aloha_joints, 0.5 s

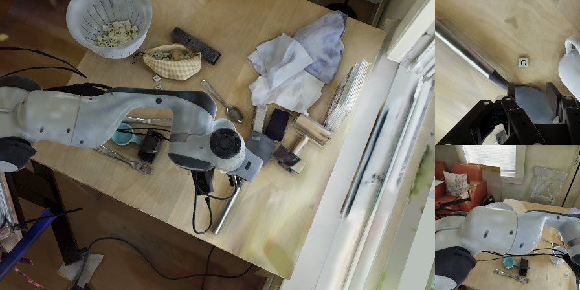R joints -22 64 -8 -48 14 115 -23, 739 -334 117, 11 6 -99, 11 99 7, 42. Camera 572 -611 1395, 12 26 -96, 92 -39 1
[-0.383, 1.121, -0.147, -0.832, 0.241, 2.005, -0.404, 0.47]

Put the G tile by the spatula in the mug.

[-0.391, 1.158, -0.106, -0.918, 0.235, 2.152, -0.600, 0.48]
